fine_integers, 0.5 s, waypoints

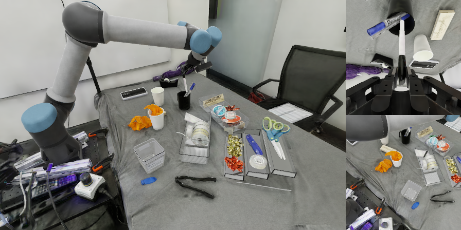R 704 94 262, -13 68 -72, -98 -19 0, 15. Camera 245 -734 616, 33 75 -57, 89 -44 -7
70430,9383,26223,-19560,16175,7932,1484

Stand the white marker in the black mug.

70761,7367,20583,-17902,14829,9750,0
